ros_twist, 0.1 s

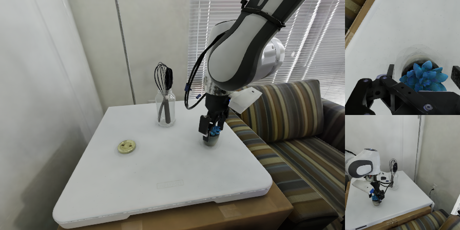R 603 28 46, -3 0 -100, -5 100 0, 88. Camera 390 405 373, 66 -56 -50, -66 -75 -3

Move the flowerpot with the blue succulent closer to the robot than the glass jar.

twist: {linear: {x: 0.000, y: 0.000, z: 0.000}, angular: {x: 0.00, y: 0.00, z: 0.00}}
gripper: {position: 0.078}
